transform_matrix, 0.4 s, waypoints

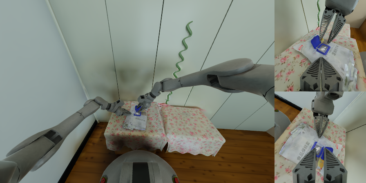R 591 5 87, 18 46 -87, 91 25 32, 33. L 578 90 40, 27 -69 -67, -93 -36 -1, 0. Base. Camera 41 25 655, 84 -1 -54, 0 -100 1
right matrix: -0.367 0.913 0.176 0.591 0.852 0.254 0.458 0.005 0.374 0.318 -0.871 0.087; gripper: 0.033
left matrix: 0.239 -0.933 0.270 0.578 -0.628 -0.360 -0.690 0.090 0.741 -0.005 -0.672 0.040; gripper: 0.000
base: 0.000 0.000 0.000

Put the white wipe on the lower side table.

right matrix: 0.002 0.996 0.095 0.595 0.951 -0.031 0.309 0.007 0.310 0.090 -0.946 0.079; gripper: 0.023
